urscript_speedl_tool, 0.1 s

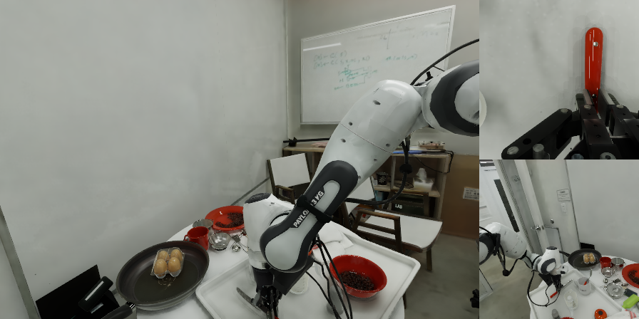R 54 577 515, 8 99 -9, -69 -1 -72, 13. Camera 606, -2 24 97, 100 6 0

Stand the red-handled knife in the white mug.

speedl(in_tool([-0.122, -0.079, -0.150, 0.02, -0.71, -0.10]), a=5)
rq_move(254)
